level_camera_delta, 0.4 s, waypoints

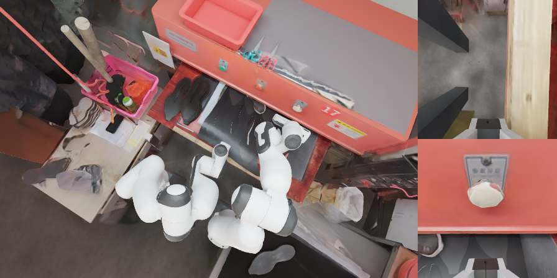R 453 1072 344, 32 77 56, 87 0 -50, 0. L 64 1314 171, 1 100 -3, 49 3 87, 0. Camera 1540, 0 97 23, 100 0 0

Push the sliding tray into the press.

R499499499500500500502 L540500580504501501500
